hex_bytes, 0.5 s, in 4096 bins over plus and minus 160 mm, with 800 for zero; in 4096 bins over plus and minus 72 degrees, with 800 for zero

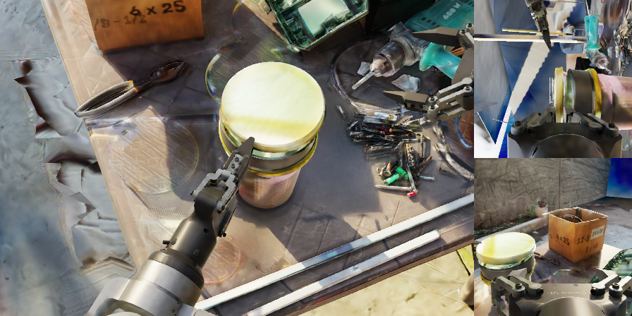R 208 737 545, -83 34 43, 46 1 89, 103. L 15 758 432, 46 0 89, 1 100 -1, 13. Camera 966, 0 88 48, 100 0 0

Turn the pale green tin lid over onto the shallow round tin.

8008008008008008000007EA85B7FC800800800FFF
